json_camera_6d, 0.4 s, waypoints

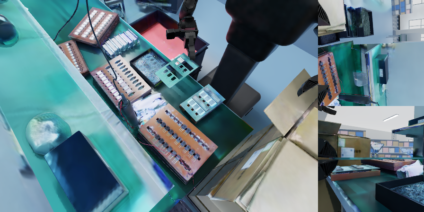R 171 -247 887, 5 91 -42, -1 42 91, 3. L 383 17 439, -87 48 6, -42 -80 43, 94. Camera 757, -1 -46 -89
{"right": {"position": [0.171, -0.247, 0.887], "rotation": [-0.999, 0.042, -0.027, -0.007, 0.420, 0.908], "gripper": 0.003}, "left": {"position": [0.383, 0.017, 0.439], "rotation": [-0.254, -0.348, -0.903, -0.416, -0.803, 0.427], "gripper": 0.094}}

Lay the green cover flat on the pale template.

{"right": {"position": [0.212, -0.239, 0.820], "rotation": [-1.000, 0.006, 0.007, 0.009, 0.452, 0.892], "gripper": 0.000}, "left": {"position": [0.383, 0.017, 0.439], "rotation": [-0.254, -0.348, -0.903, -0.416, -0.803, 0.427], "gripper": 0.094}}
